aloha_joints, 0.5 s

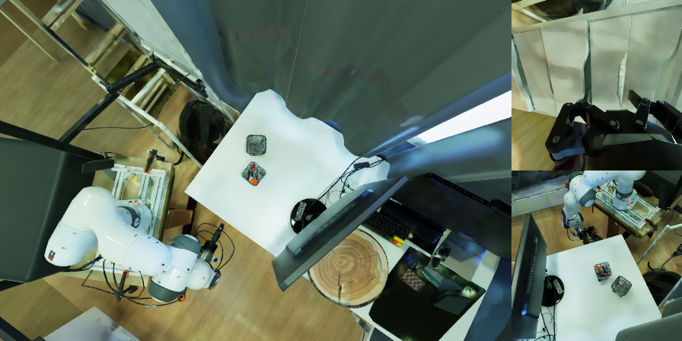R joints -16 90 -16 -97 95 89 -95, 367 -7 -190, 35 89 -29, 11 27 96, 88. Camera 543 128 1143, -2 16 -99, 99 13 0
[-0.285, 1.579, -0.285, -1.694, 1.661, 1.561, -1.662, 1.00]

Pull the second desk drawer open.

[-0.256, 1.601, -0.215, -1.651, 1.695, 1.632, -1.638, 1.00]
